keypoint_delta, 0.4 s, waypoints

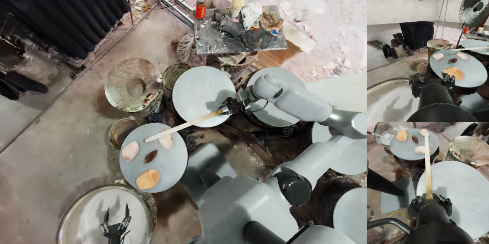R 210 818 186, -44 88 -17, -36 1 93, 26. L -320 770 -299, -20 59 78, 97 0 25, 88. Camera 1675, 0 99 16, 100 0 0

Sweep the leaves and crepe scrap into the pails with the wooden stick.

R442499388503500506514500454
